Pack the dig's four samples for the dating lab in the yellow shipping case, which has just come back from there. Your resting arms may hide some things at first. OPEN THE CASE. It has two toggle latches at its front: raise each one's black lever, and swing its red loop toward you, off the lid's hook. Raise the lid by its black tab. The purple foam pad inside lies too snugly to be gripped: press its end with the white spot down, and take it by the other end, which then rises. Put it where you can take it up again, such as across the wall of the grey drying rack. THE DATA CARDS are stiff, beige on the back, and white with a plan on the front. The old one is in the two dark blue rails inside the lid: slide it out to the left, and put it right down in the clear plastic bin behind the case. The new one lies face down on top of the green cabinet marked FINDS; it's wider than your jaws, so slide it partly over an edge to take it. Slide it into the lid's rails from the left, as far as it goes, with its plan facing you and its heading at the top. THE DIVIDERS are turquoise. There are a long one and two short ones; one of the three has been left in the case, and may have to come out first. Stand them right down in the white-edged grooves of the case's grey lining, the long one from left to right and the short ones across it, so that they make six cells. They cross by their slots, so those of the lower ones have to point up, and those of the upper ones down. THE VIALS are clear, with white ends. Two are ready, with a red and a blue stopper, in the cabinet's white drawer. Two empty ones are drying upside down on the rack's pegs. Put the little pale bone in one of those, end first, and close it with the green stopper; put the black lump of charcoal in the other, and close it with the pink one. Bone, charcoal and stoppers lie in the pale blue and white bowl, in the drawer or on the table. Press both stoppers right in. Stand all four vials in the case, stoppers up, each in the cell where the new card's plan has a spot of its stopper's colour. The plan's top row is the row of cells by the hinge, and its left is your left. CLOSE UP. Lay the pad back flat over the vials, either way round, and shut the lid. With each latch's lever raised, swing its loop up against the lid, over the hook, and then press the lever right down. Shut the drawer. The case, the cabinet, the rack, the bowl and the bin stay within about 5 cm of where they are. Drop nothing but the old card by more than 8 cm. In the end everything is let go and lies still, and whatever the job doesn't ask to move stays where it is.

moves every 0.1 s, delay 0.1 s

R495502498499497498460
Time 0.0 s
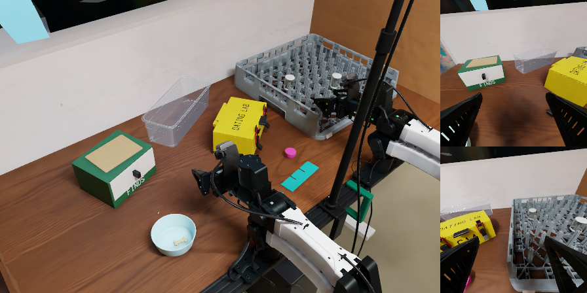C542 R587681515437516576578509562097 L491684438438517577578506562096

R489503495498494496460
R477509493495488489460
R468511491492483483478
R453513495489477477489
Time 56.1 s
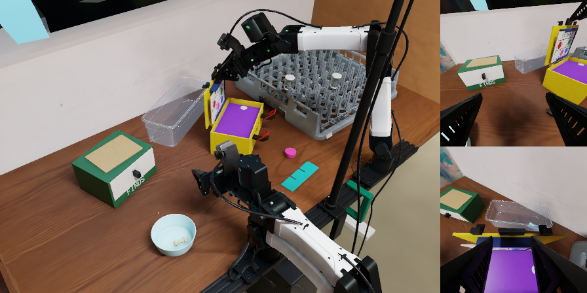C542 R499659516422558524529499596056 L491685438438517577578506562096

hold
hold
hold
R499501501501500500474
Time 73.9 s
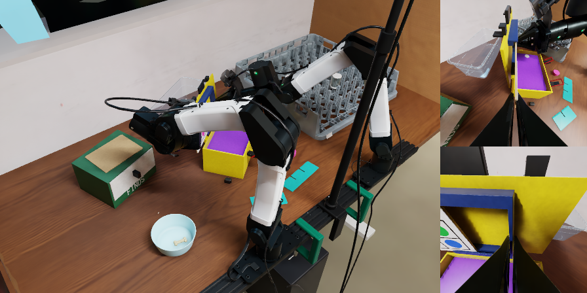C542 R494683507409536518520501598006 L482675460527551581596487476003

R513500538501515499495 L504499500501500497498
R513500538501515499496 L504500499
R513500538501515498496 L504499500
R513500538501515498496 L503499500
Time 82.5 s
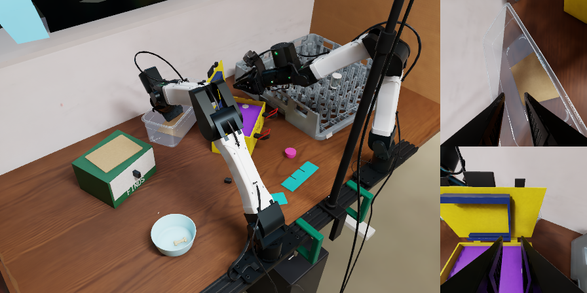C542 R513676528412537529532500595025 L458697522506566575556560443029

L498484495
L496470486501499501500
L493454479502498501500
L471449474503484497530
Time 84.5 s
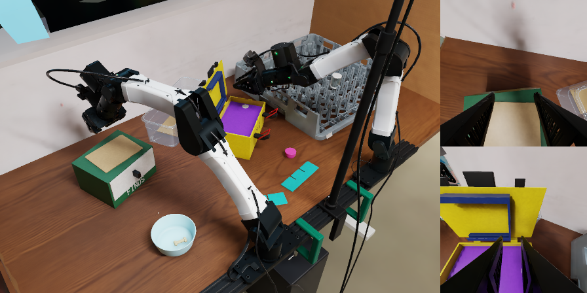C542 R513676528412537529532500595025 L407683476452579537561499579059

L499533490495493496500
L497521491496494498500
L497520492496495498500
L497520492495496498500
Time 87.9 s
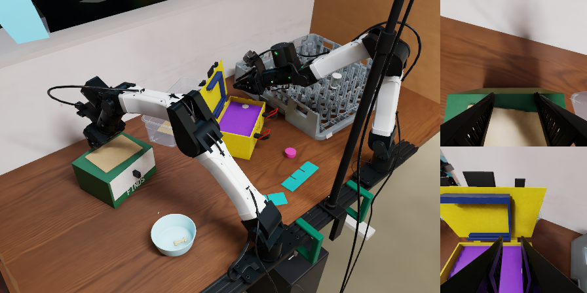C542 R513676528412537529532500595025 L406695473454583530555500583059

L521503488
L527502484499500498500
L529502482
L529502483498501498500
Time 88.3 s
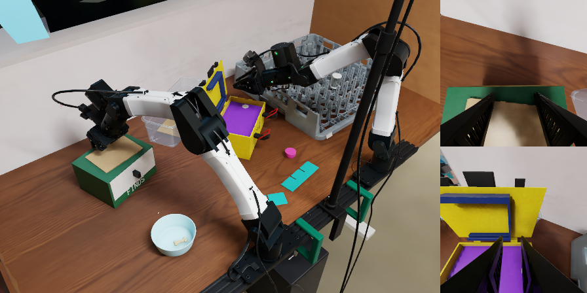C542 R513676528412537529532500595025 L410695470452582532555500583059

L529502483
L529503483499500498500
L529503483
L529504483498501498500
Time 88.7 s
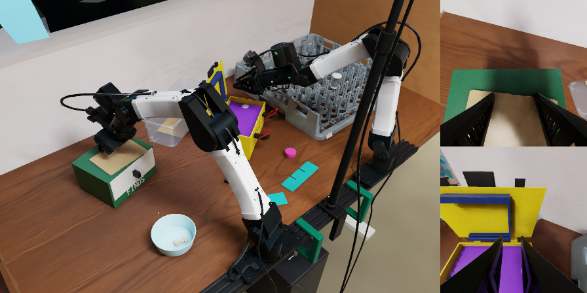C542 R513676528412537529532500595025 L416694466451581532555500583059

L522504488
L516504492
L511496495
L511487496
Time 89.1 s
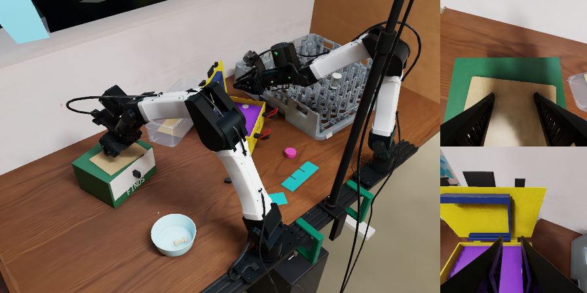C542 R513676528412537529532500595025 L419694464451581532555500584059

L510479496
L507470498
L503471501
L499472504502501505500
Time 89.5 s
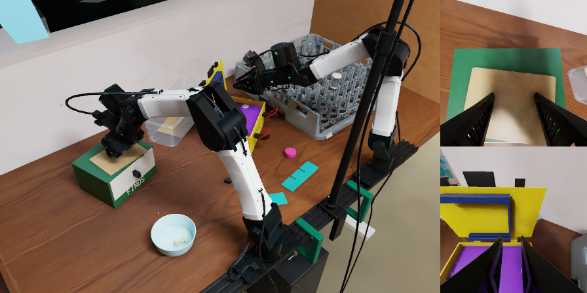C542 R513676528412537529532500595025 L422694462456585529555500584059

L499475503503501505500
L500476503502501504500
L500477503502501504500
L500476503502501505500
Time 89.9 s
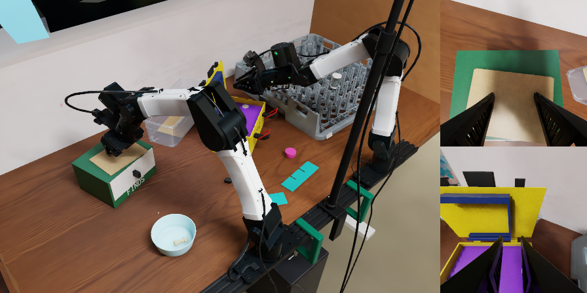C542 R513676528412537529532500595025 L422692462456585529555500584059

L500479503502501504500
L500483502502501504500
L501491502
L502499501
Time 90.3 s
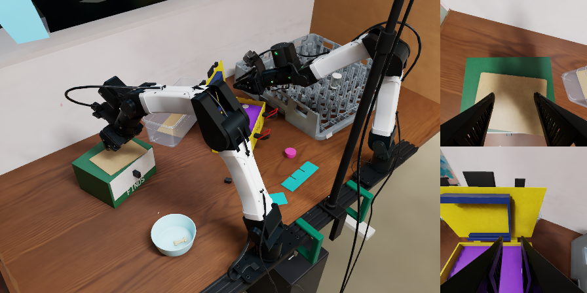C542 R513676528412537529532500595025 L422686462453582531555500583059

L501503501
L501504500
L500504499
L500504499
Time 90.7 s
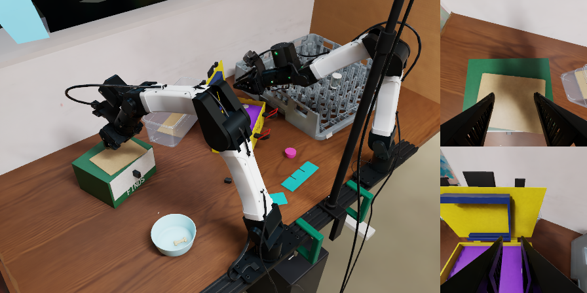C542 R513676528412537529532500595025 L421686463452582532555500583059

L501505499
L501505499
L501505499
L501505499
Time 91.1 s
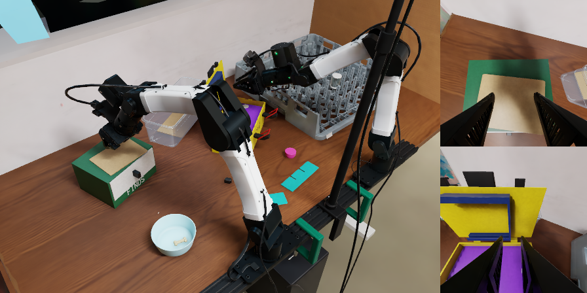C542 R513676528412537529532500595025 L421686463452582532555500583059

L501505499
L501505499
L501505499
L501504499
L501504499
L501503499
L500502500
L500501500
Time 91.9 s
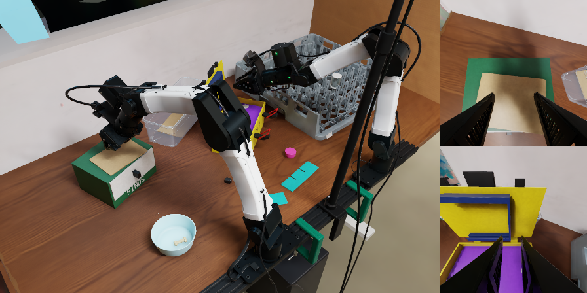C542 R513676528412537529532500595025 L422687462452582531555500583059

hold
L493503504
L487505508
L475508516
L466509522
L471510519
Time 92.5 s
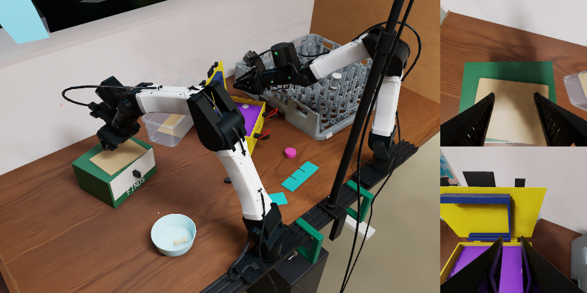C542 R513676528412537529532500595025 L416690466453583531555500583059

L479512514
L489512508
L491511507
L494507505
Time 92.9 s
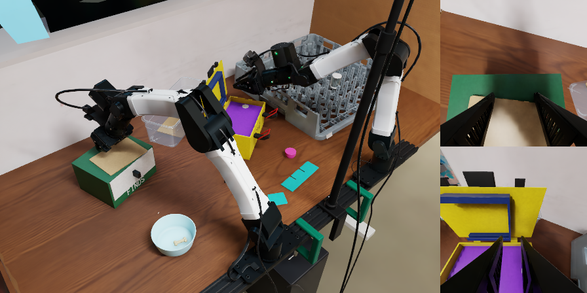C542 R513676528412537529532500595025 L412693469452582531555500583059

L497508502
L503511498
L508513495
L514512491
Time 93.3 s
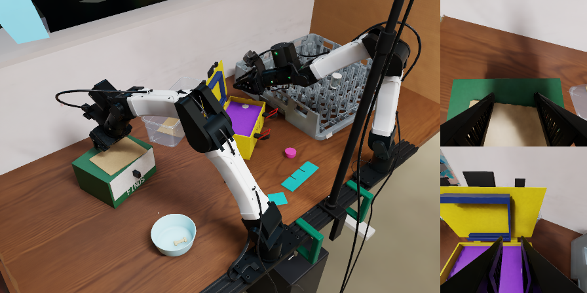C542 R513676528412537529532500595025 L412695469452582532555500583059

L518506488
L522505486498500497500
L522506486498500497500
L521506486499500497500
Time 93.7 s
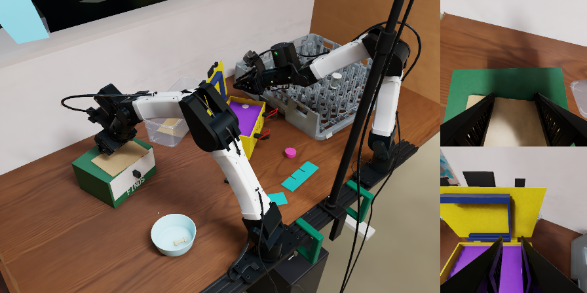C542 R513676528412537529532500595025 L416695466451581532556501583059

L522507486499500497500
L517507490498500497500
L511508493498500496500
L507508495498500497500
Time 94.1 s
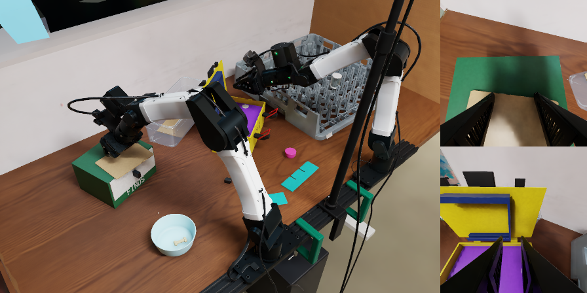C542 R513676528412537529532500595025 L420694464450581532555501583059

L507508496498500497500
L507508496498500497500
L507508496498500497500
L506508496498500497500
L505507497499500497500
L503506498
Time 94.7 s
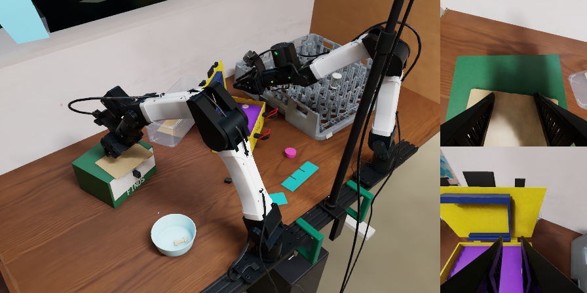C542 R513676528412537529532500595025 L420694463451581532555501583059

L503506498
L503506499
L503506500
R498500494500499500500 L503499500
R496500488499498500500 L502491500
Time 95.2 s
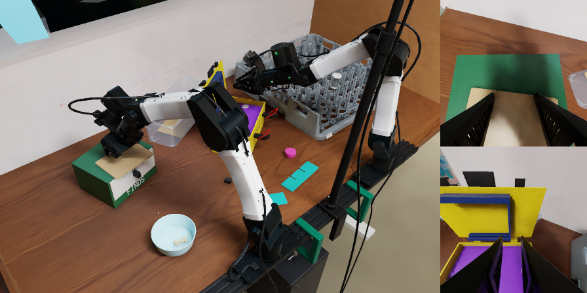C542 R513676527412537529531500595025 L421694463451581532555500583059

R491500472496494501500 L502477499500500500500
R487499460494492501500 L498463501
R483499442489490502500 L501448492506500509500
R480498430486489503500 L502433485511500516500
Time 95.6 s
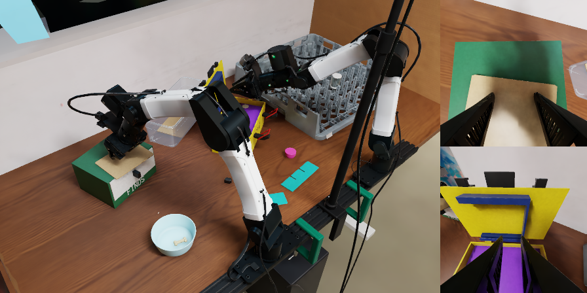C542 R508677516409537520524504597025 L425694459457586527555501584059

R479496422479490505500 L506424478513501520500
R480495421474491507500 L506422474514500520500
R477495426465496509500 L503439481511501516500
R474500430457500508500 L502456489509502512500
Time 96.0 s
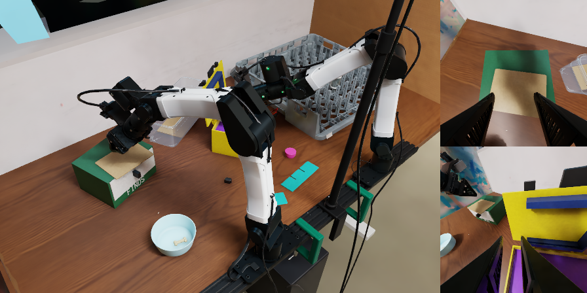C542 R499672489405530501509525596025 L430676450444576534553502585059

R468511445451507507500 L498470498507502508500
R463515460447512507500 L495477501506502506500
R456512478448520509500 L493476504506502506500
R451507488449525512500 L493475504505501507500
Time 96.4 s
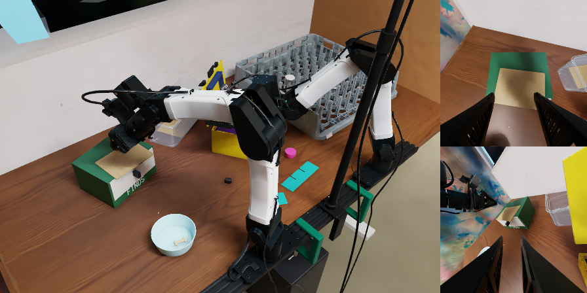C542 R488675472402519492506562578025 L431674449443574535554502584059

R451512490451529514500 L493475504505501507500
R453520490452531516500 L493475503505501507500
R459534484454531516500 L494478503505501506500
R463544478455531516500 L495482502504501504500
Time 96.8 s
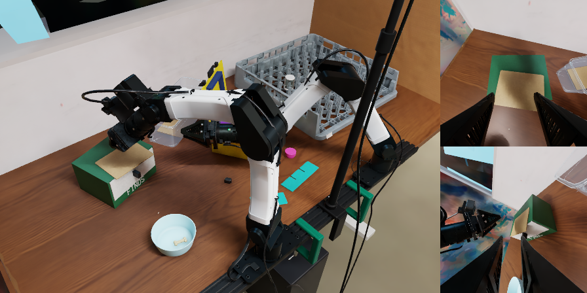C542 R471680462400503509507592539025 L430672449441572537554501584059

R468545481464525511500 L497488502502501503500
R471540486473519508500 L497491502
R477520503484514505500 L497492502
R480507515491510504500 L497493502
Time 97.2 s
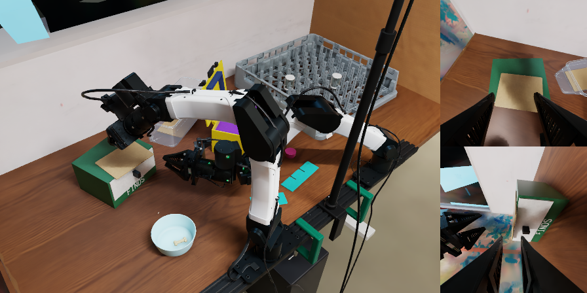C542 R458694450404500528501600506025 L430670449440570539555501583059

R489500517495507502500 L498495501
R494501514497505501500 L499498501
R498506512499504500500
R499508509
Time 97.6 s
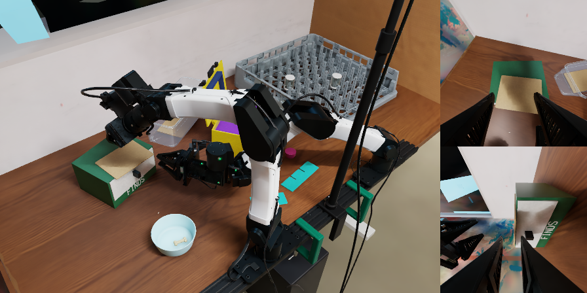C542 R455693452406498533498600500025 L429668450439569539555501583059

R499509509
R499508508
R500506507
R500502505
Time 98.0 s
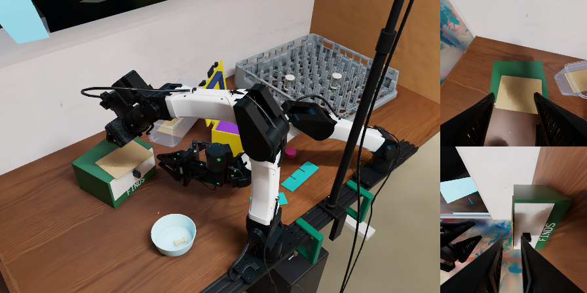C542 R454695454406499534499600500025 L429668450439569539555501583060

R500500503
hold
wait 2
R495499502
R489498505
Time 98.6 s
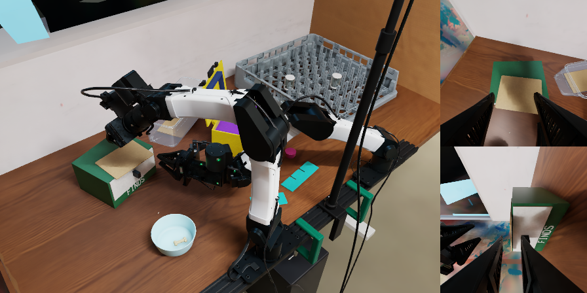C542 R454695454406499535498600500025 L429668450439569539555501583060

R484499508
R482501509
R483502508
R484502505
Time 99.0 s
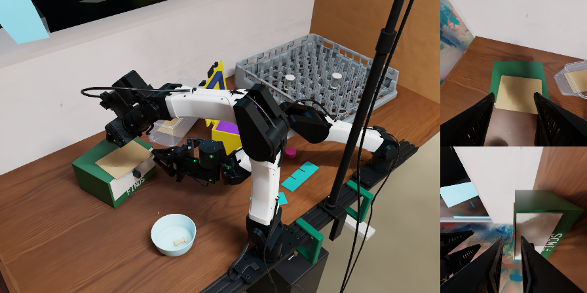C542 R449694459408498538498600500025 L429668450439569539555501583060

R489501500
R493501496500497499500
R497502494500497499500
R498504493500497498500
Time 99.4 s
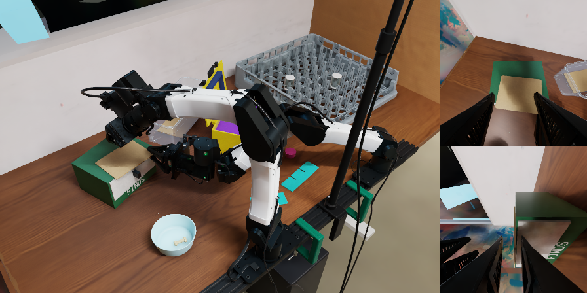C542 R446693461408497539497600500025 L429668450439569539555501583060

R498504494500497498475
R498504494500497498475
R498502494500497499493
R499500495
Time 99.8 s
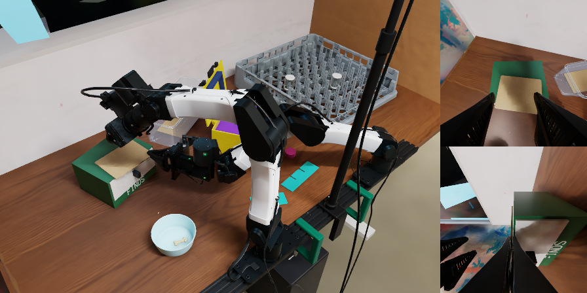C542 R446695460407499538499600500003 L429668450439569539555501583060

R499499496
R500499497
R500499498
hold
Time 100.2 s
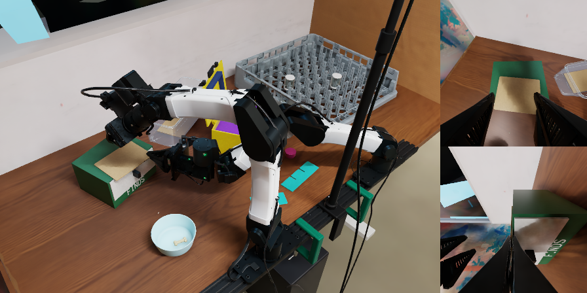C542 R446695459407499536499600500003 L429668450439569539555501583060

hold
R503492499 L507501500499502497470
R506485498 L514501500498503495470
R507480484499492500498 L534500500493510492485
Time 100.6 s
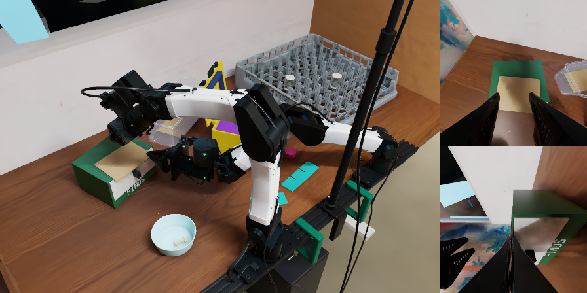C542 R446695459407499536499600500003 L430669449441571538555501583030

R507476471499484500498 L550497500489516491500
R522475458509475501498 L570489501485527491500
R538476449519468503498 L580483501484534492500
R558474471533480504498 L586484499485539491500
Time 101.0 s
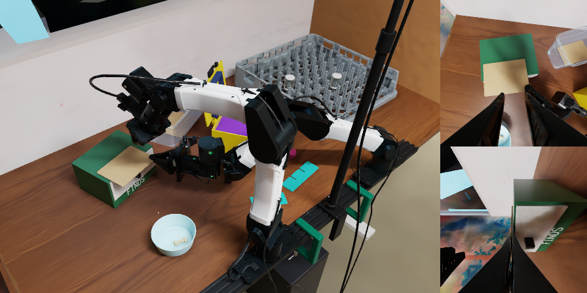C542 R450694453403500522500600501003 L448670447459585534568503573030

R569471495542493505498 L587487499487541489500
R572471518549508502498 L578490500490538490500
R571472530552517500498 L568491502493534492500
R563472532553521496498 L549492503496525495500
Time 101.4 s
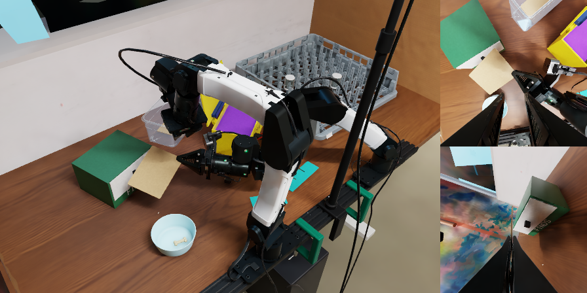C542 R475689452401490511495590543003 L479666444487595529593501537030

R556475532554523492498 L535494503498518497500
R544477525554521487498 L519496502500510498500
R536478518554518485498 L511499501500506498500
R526481508554513482498 L507500500500504498500
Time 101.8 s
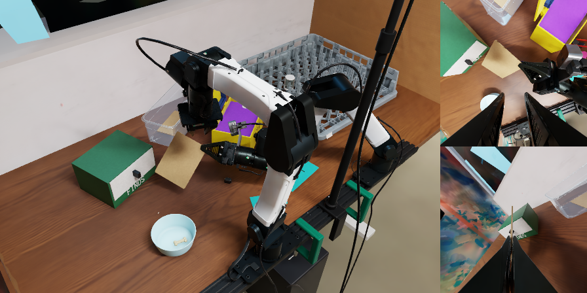C542 R489686458403493523515557581003 L486664445492595529597500525030

R519485502553509480498 L507500500500503498500
R514486496553504480498 L507501500500502498500
R512484493553500480498 L506501500
R511484491553496481498 L505501500
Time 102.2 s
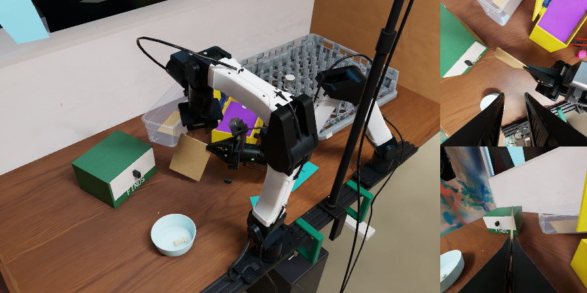C542 R491686456403505524524504597003 L487664445493595529597500524030

R510482490552492482498 L504501499
R511481488551488485498 L503501500
R511480486551484486498 L502501499
R512481486547481490498 L501502499
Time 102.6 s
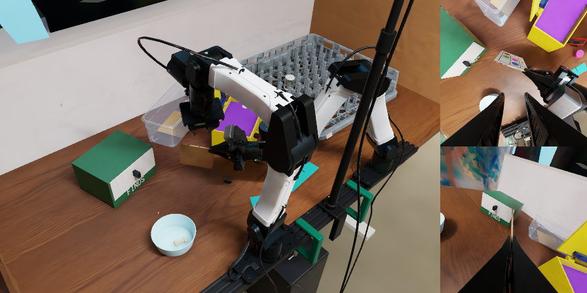C542 R493686454403517519509452588003 L488664445494595530597499523030

R513482486543480492498 L500502499
R512486490533483495498 L500502499
R511489493524487497498 L500502499
R509491496515492499498 L500502499
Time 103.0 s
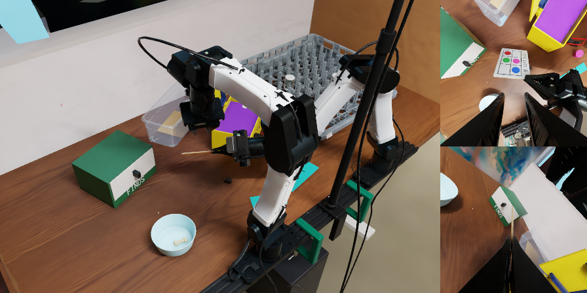C542 R495684449403521508489425566003 L488664445494595530597499523030

R509492500509496500498 L500502499
R508491502505498501498 L500502499
R508490503503499501498 L500502499
R508490504 L500502499
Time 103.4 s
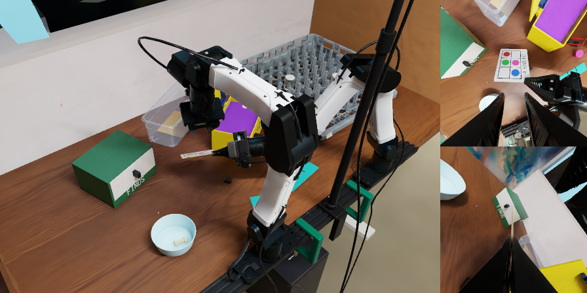C542 R495684448403523505485422560003 L488664445494595530597499523030

R508490504
R505491504
R503496503
R501500503
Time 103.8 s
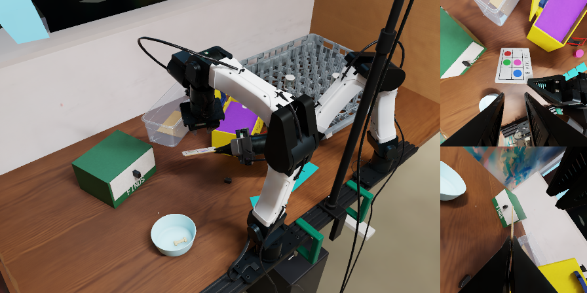C542 R497682448402521505486421559003 L488664445494595530597499523030

R501501502
hold
hold
hold
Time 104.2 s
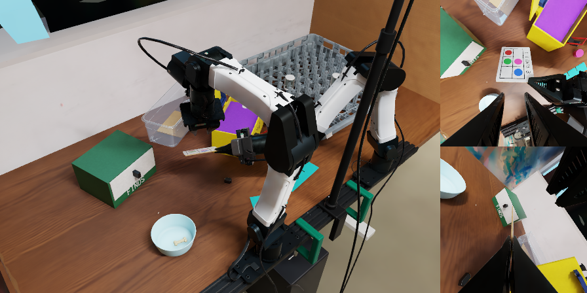C542 R497682449403522505485421559003 L488664445494595529597499522030

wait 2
R501500500496500499498 L500500502501502500500
R502501499493499498498 L500499503502503500500
R503503501482499493498 L500499505504505500500
R505507502473499489498 L500498506505505501500
R502499512461503488498 L499497508506508501500
R499488519453508489498 L499496509508510502500
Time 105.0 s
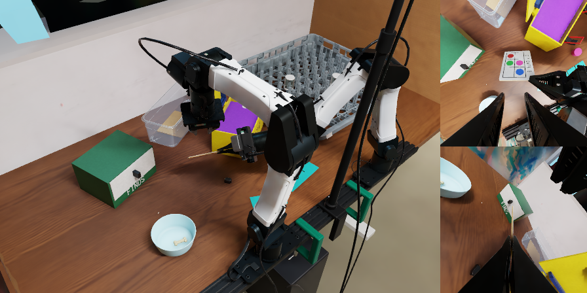C542 R500687452407536501476435573003 L489664447496595532599498517030

R494474529448514492498 L499495511510513502500
R491463534447518494498 L500495511511514502500
R492460536447521495498 L501494511512516502500
R492461536448523495498 L502494512512517503500
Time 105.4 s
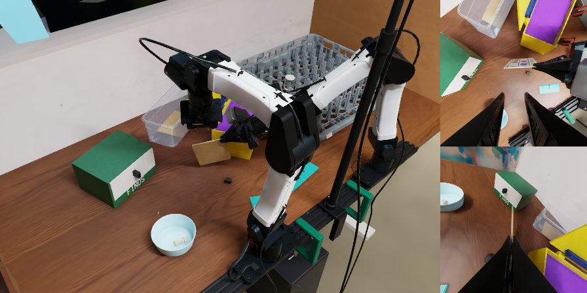C542 R501682467413549500488479597003 L488664450499591541600499504030

R493466529448524494498 L502493512513519503500
R492470524449524494498 L503493512514521504500
R492477514449524492498 L503492512515521505500
R491483507450524490498 L504492512515522505500
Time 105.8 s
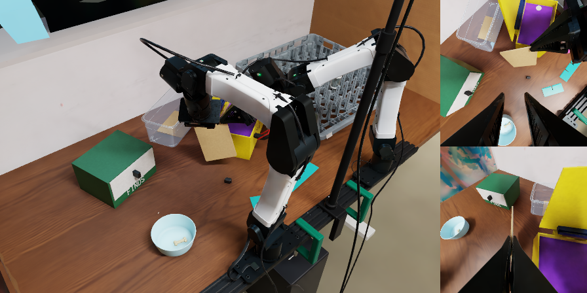C542 R501675478418557498516526595003 L489663453505586551599503485030

R490494498451524486498 L504491512516522506500
R488506493451525482498 L503491512517521507500
R490514489452526480498 L503491511517521507500
R491514488454528479498 L504490510517521507500
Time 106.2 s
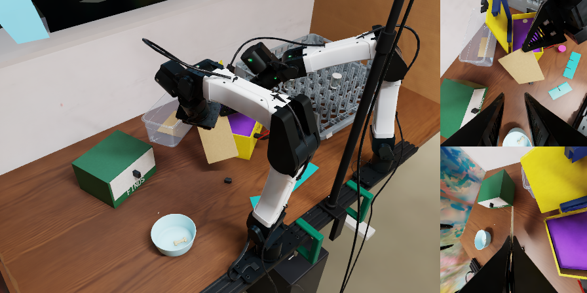C542 R501674478428568489545559567003 L489662456511579561593512467030

R494509491456531478498 L504490510518520507500
R496506494458533478498 L503491509517518507500
R499499503461537480498 L503492508516517506500
R503495510464539480498 L502491507516516506500
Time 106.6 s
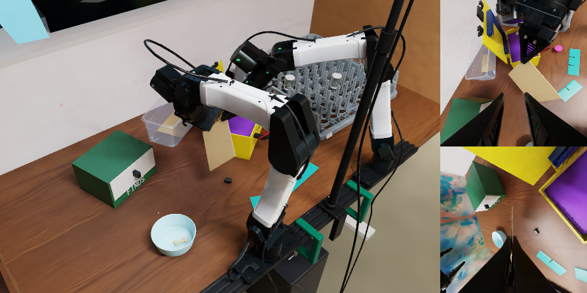C542 R503675476440578480574563522003 L490661458518570569585524453030

R508486522467542483498 L502493507515514506500
R511480532470545486498 L501495506514513505500
R514477536475542490498 L501496504512510503500
R515474537481537494498 L500496504510508502500
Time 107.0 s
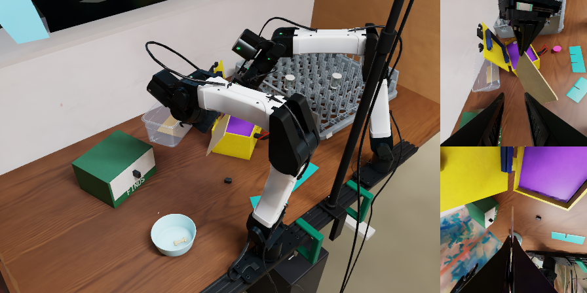C542 R509671486446582481583548471003 L491660459523563574576536446030

R511474527487527498498 L500498503508507501500
R507473519492520500498 L499498503507506501500
R502480508495512501498 L500504508506504500500
R500487504497507501498 L501509514504502499500
